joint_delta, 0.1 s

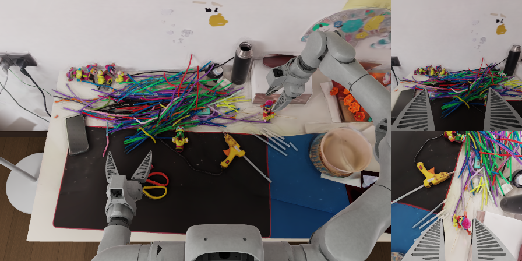R joints 36 -53 -92 -81 14 -13 78, 565 -224 165, -2 24 -97, 97 22 3, 59. L joints 127 -3 -9 -163 -6 18 -5, 345 265 218, 93 1 -36, 1 -100 -1, 119. Camera -15 40 1256, 39 1 -92, 0 -100 -1

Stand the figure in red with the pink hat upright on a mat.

R584598373578495563497502 L500500500500500500500499
